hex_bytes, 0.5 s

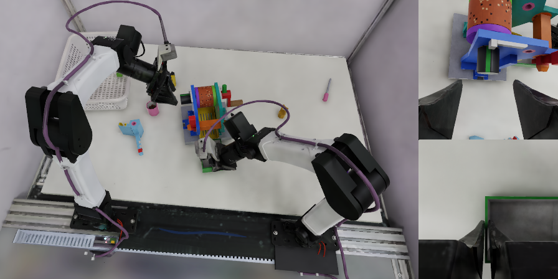R 26 798 308, -70 70 -10, -15 0 99, 5. L -103 654 502, 85 53 0, 18 -29 -94, 67. Camera 829, 1 89 46, 100 -1 0

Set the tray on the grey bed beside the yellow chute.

7E181E8168007F77FBFFF800800800800800800342
